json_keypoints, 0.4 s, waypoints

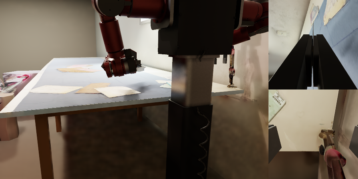R 298 -434 169, -3 -3 -100, 3 -100 3, 78. L 528 77 142, 52 -79 -33, -35 15 -92, 1. Camera -811 572 273, 92 -32 -21, -32 -95 0
{"right": {"points": [301.1, -430.3, 288.9, 296.4, -385.5, 167.3, 299.7, -483.4, 170.7]}, "left": {"points": [465.2, 171.3, 181.2, 524.5, 78.7, 132.0, 531.9, 75.4, 151.7]}}

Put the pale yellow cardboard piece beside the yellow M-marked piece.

{"right": {"points": [301.1, -430.3, 288.9, 296.4, -386.1, 167.4, 299.7, -482.8, 170.6]}, "left": {"points": [448.0, 103.5, 150.8, 507.8, 16.0, 93.6, 513.7, 10.3, 111.9]}}
